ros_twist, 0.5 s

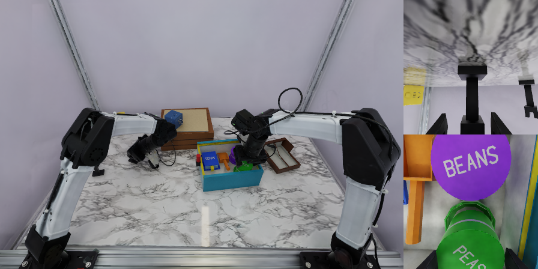R 322 -178 86, 19 4 -98, 15 -99 -2, 61. L 409 287 56, 28 70 -66, -93 37 -1, 45. Camera -180 1 658, 76 -1 -64, 0 -100 1

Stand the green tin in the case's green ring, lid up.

right_twist: {linear: {x: 0.001, y: 0.001, z: -0.014}, angular: {x: -0.02, y: 0.02, z: 0.00}}
right_gripper: {position: 0.050}
left_twist: {linear: {x: -0.001, y: 0.000, z: -0.001}, angular: {x: 0.00, y: 0.00, z: 0.00}}
left_gripper: {position: 0.044}
